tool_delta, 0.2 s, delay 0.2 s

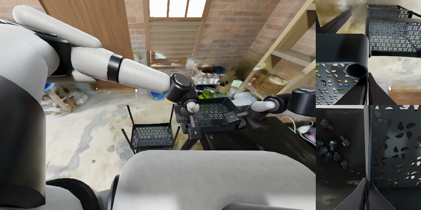R 399 390 236, 12 99 2, -11 0 99, 3. L 123 387 256, -3 99 14, -99 -1 -10, 3. Base. Camera 1326, 1 73 69, 100 -2 0

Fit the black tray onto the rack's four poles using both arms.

R524504496500499501497 L495524502500500500497
